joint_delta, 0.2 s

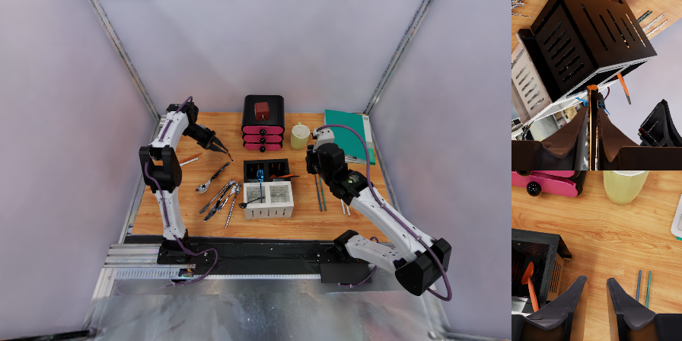R joints 32 56 51 -23 18 11, 296 -180 237, 88 18 -45, 19 -98 -2, 15. L joints -3 122 112 -80 42 -44, 381 152 176, -4 -67 -74, 67 -57 48, 7. Camera -183 6 943, 52 2 -86, 0 -100 -2

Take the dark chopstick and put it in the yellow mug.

R560523548505561518499 L498509512461554441493
